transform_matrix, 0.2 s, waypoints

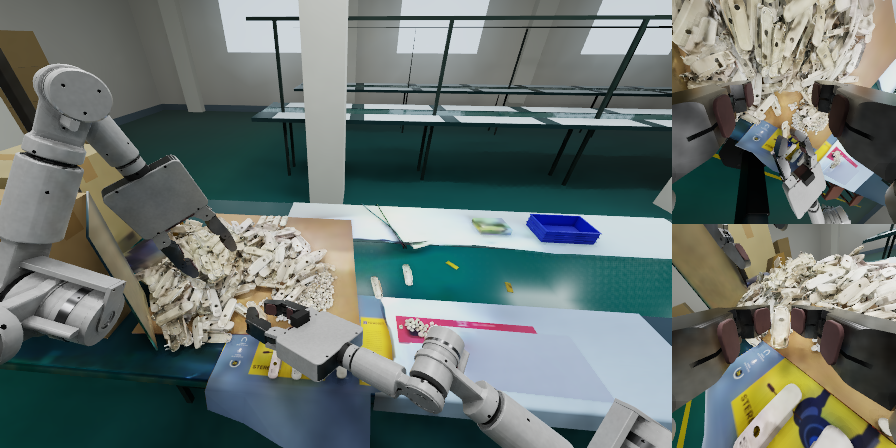R 538 200 71, 59 77 -24, 70 -63 -32, 26. L 627 332 172, 21 -20 -96, 57 -77 29, 101. Base. Camera 57 -1 662, 83 0 -55, 0 -100 0
right matrix: 0.402 0.704 0.585 0.538 -0.019 -0.633 0.774 0.200 0.916 -0.322 -0.241 0.071; gripper: 0.026
left matrix: 0.795 0.570 0.209 0.627 0.605 -0.770 -0.203 0.332 0.045 0.288 -0.957 0.172; gripper: 0.101
base: 0.000 0.000 0.000

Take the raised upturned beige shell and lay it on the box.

right matrix: 0.639 0.499 0.585 0.538 -0.264 -0.573 0.776 0.200 0.723 -0.650 -0.234 0.072; gripper: 0.025
left matrix: 0.795 0.570 0.208 0.627 0.605 -0.770 -0.203 0.332 0.044 0.287 -0.957 0.172
base: 0.000 0.000 -0.001
